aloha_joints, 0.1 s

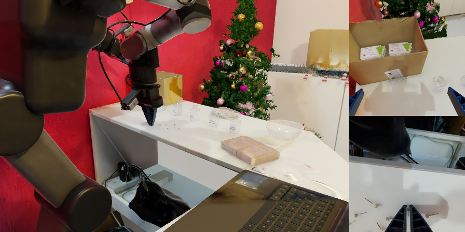R joints -85 -26 98 -94 116 -63 1, 340 16 13, 18 3 -98, -13 99 1, 4. L joints -5 10 5 -137 -163 -79 -88, 441 214 184, 81 -13 -58, -16 -99 0, 101. Camera -386 -770 383, 70 65 -31, 68 -73 0
[-0.093, 0.178, 0.085, -2.385, -2.850, -1.386, -1.537, 1.00, -1.489, -0.457, 1.709, -1.641, 2.031, -1.094, 0.019, 0.04]

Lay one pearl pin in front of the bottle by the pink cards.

[-0.093, 0.178, 0.085, -2.385, -2.850, -1.386, -1.537, 1.00, -1.500, -0.469, 1.704, -1.657, 2.013, -1.110, 0.020, 0.00]
